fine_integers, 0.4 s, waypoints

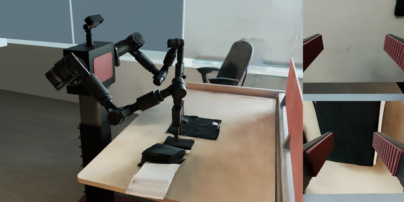R 533 -137 81, -5 29 -95, 0 -96 -30, 59. L 365 463 131, -3 -2 -100, 2 -100 2, 86. Camera 936 -1677 868, -32 88 -34, 94 34 0
53319,-13682,8132,-28411,-83,721,5858,36532,46265,13096,31227,248,-489,8560

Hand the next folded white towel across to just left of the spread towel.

54860,-24984,17047,-27933,-439,526,6021,36521,46275,13111,31231,241,-482,8560
